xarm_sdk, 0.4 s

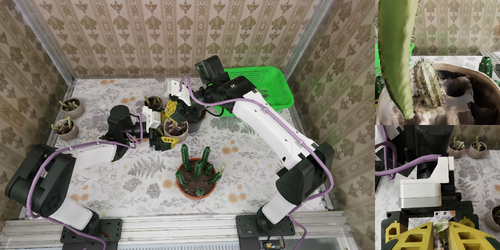R 295 26 306, 2 85 -53, 100 2 6, 11. L 287 10 218, 6 -100 -5, -100 -6 -1, 83. Camera -91 -12 840, 54 -3 -84, -3 -100 2
right.set_servo_cartesian([294.7, 26.4, 305.8, 173.5, -57.5, 96.3])
right.set_gripper_position(102)
left.set_servo_cartesian([287.3, 10.0, 218.0, -171.4, -87.2, -95.1])
left.set_gripper_position(761)

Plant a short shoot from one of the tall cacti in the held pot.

right.set_servo_cartesian([296.4, 27.2, 281.0, 180.0, -55.4, 91.0])
right.set_gripper_position(61)
left.set_servo_cartesian([287.3, 10.0, 218.0, -170.3, -87.2, -96.1])
left.set_gripper_position(662)
